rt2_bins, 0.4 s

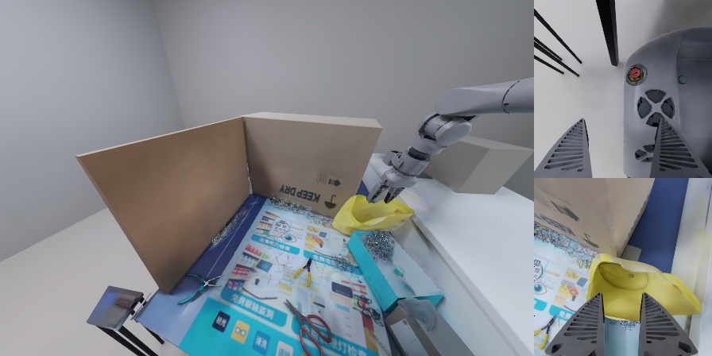R 572 -469 267, 26 1 -97, -2 -100 -1, 66. L 31 278 -290, 26 0 -97, 1 -100 1, 119. Base. Camera 46 23 667, 87 0 -49, 0 -100 1

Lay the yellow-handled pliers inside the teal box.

0 119 176 161 129 129 129 113 128 128 128 128 128 128 2 128 128 128
